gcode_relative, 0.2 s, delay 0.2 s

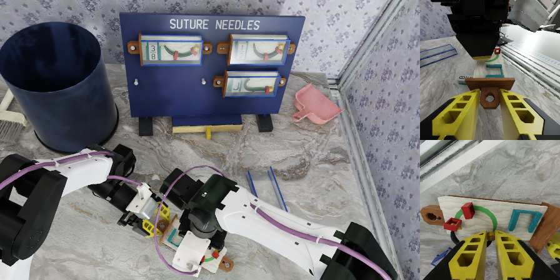R 198 -65 70, -1 2 -100, 41 91 2, 11. L 229 23 56, -49 -80 -34, -85 52 1, 28. Camera -1 2 841, 51 -11 -85, -4 -99 11

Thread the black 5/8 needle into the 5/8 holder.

T1 G91 G1 X-4.8 Y3.5 Z0.2 A0.0 B0.0 C0.0 S0.0
T2 G91 G1 X0.0 Y0.0 Z0.0 A0.0 B0.0 C0.0 S13.6
